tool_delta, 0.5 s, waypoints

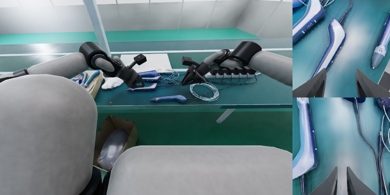R 192 334 419, -59 80 7, 9 -2 100, 12. L -36 317 402, 56 76 32, 51 -2 -86, 38. Base. Camera 402, -2 72 69, 100 2 0

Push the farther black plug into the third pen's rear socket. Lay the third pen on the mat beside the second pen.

R526557522495504510499 L441402431529499466501 B500500500
